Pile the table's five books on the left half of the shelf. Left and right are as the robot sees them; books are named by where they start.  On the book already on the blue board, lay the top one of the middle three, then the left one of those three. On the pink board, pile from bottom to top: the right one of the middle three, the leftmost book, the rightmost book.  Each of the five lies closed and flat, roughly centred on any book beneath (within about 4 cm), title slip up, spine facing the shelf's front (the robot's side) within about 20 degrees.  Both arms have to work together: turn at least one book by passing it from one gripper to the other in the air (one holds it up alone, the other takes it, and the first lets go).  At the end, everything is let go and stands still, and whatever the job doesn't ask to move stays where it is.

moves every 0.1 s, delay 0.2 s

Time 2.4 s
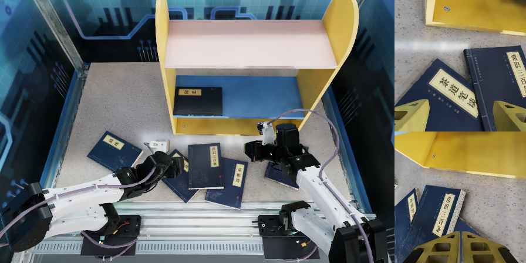C560 R544711360440565547580555526000 L477721351538564567593470477055

R484504477482497503500 L514497483497496502500
R482504475480497504500 L517497481496497501495
R481505472478497504500 L518498480496497501495
R477508468474496504500 L518503480497497501495
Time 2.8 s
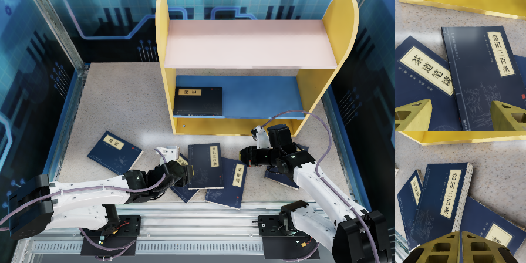C560 R540715353438572533578560517000 L484721344539568562592468476050

R477509466472496504500 L515506484498497501500
R483503475479497504500 L505505493499496502500
R485503478482498504500 L502506500500495501500
R486504481485498504500 L501507503502496500500
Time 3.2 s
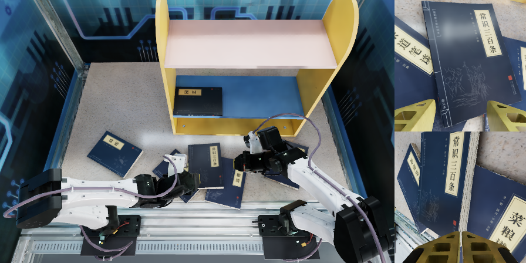C560 R534721345437576514577563505000 L491724336540571558592468476044

R486506481485497504500 L502509503502497500500
R489503485489498503500 L502505503503498500500
R492503489492498503500 L500503503503498500500
R493504491495498503500 L498502502503498501500
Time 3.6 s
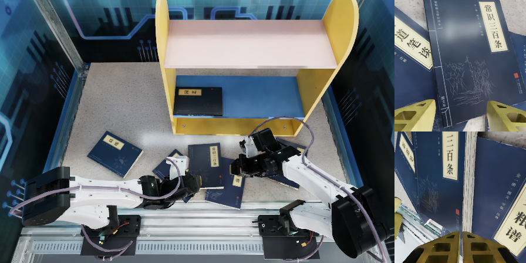C560 R532724340436577503577564497000 L492726336539572557592468478044

R494507492495498503500 L497502502503498501500
R494509492496498503500 L496503502502498501500
R493507493497498503500 L496503502502498501500
R493506494497498503500 L496503502502498502500
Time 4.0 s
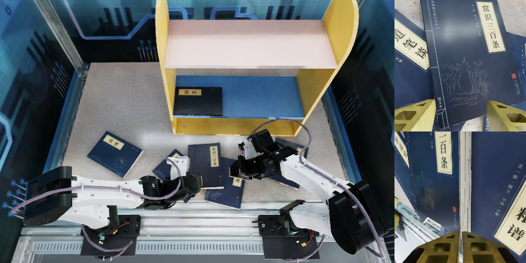C560 R531726339436577500577564494000 L492726336540571558592467478044

R493506495497498503500 L498501501
R493503496498498503500 L499500501
R494501495498498504500
R494498496499498504500
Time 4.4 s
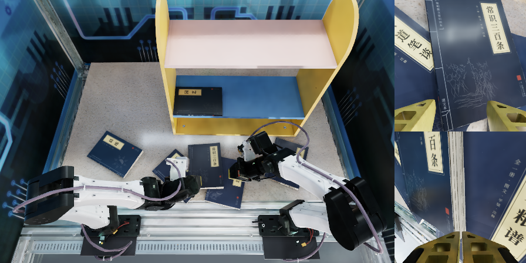C560 R531729338436577499577564492000 L491727336538571560593469479044

R494498496499498503500
R495498496499498503500
R495498496498498503500
R496498496498498502500
